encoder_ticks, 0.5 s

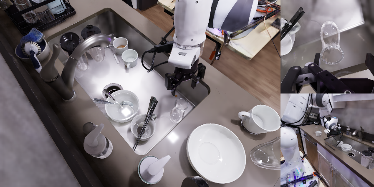R joints -5 32 25 -118 3 158 -53, 591 245 17, 9 29 -95, -92 40 3, 80. Camera 903 339 536, -31 -34 -89, -74 67 0
1988,2409,2330,707,2083,3841,1448,80

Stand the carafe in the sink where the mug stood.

1984,2447,2341,745,2087,3850,1427,80
